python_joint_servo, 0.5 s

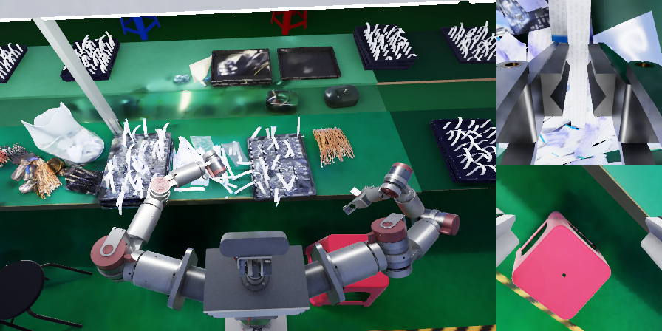R joints 135 -27 -87 -123 85 129 12, 317 -460 167, 31 3 -95, 63 -76 18, 82. L joints 8 88 13 -39 -80 71 63, 572 229 30, 27 16 -95, -83 54 -14, 13. Camera -189 8 1344, 52 0 -85, -4 -100 -2
right.servo_j([2.365, -0.470, -1.515, -2.140, 1.483, 2.245, 0.218])
right.gripper.move(0.082)
left.servo_j([0.131, 1.543, 0.232, -0.673, -1.388, 1.243, 1.101])
left.gripper.move(0.013)

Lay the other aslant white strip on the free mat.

left.servo_j([0.122, 1.555, 0.230, -0.726, -1.370, 1.257, 1.043])
left.gripper.move(0.008)
